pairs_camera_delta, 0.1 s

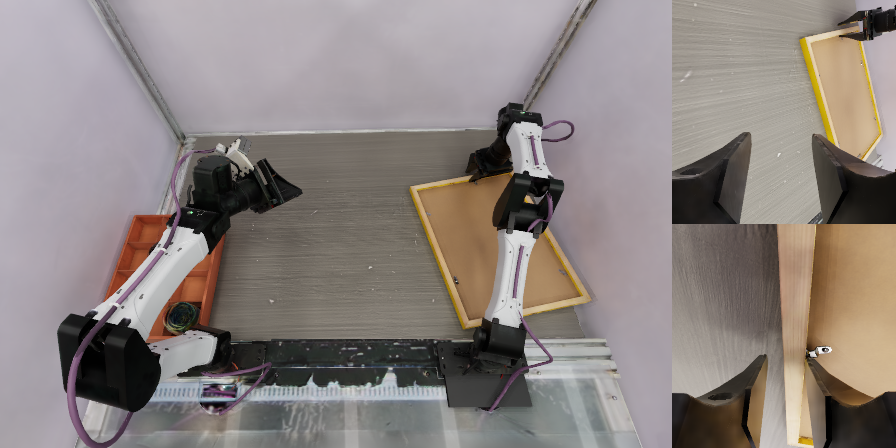R 424 -153 1036, 4 35 94, 19 92 -35, 29. L -108 -72 770, 60 -40 69, 67 -22 -71, 48. Camera 859, -2 -50 -87

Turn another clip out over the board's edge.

R: position x=+1 y=-6 z=-28 rotation rx=+0.6 ry=+0.5 rz=-0.4 grip=+9 | L: position x=+0 y=+0 z=+0 grip=+1
